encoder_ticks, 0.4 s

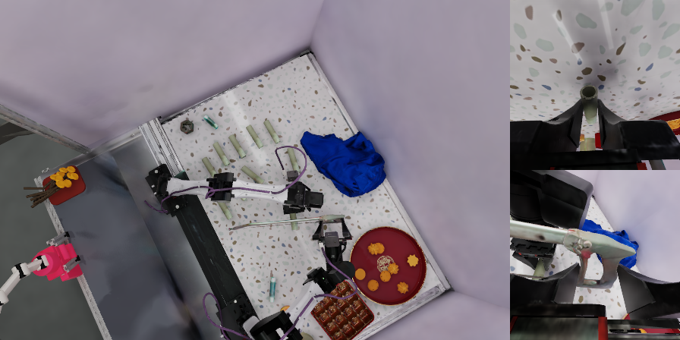R joints 4 103 59 33 -55 -29, 463 -143 183, 50 86 -11, 83 -44 34, 70. L joints -39 148 141 -81 -1 -104, 379 -40 44, 2 -1 -100, 91 -41 3, 25. Camera 219 -13 1434, 9 13 -99, 84 -54 0
2092,3224,2716,2426,1418,1714,70,1609,3736,3657,1121,2040,864,25

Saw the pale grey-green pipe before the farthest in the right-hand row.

2091,3232,2712,2433,1418,1720,30,1609,3738,3647,1127,2039,861,0
